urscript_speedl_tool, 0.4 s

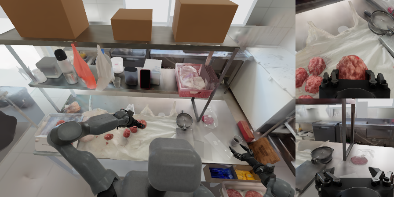R 643 921 424, -20 35 92, 98 0 22, 88. L -35 946 615, 47 80 38, 76 -16 -63, 60. Camera 1145, 1 72 70, 100 -1 0

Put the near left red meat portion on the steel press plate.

speedl(in_tool([0.000, 0.000, 0.000, 0.00, 0.00, 0.00]), a=5) # right
rq_move(0) # right
speedl(in_tool([0.125, 0.074, 0.012, 0.10, 0.26, -0.44]), a=5) # left
rq_move(115) # left
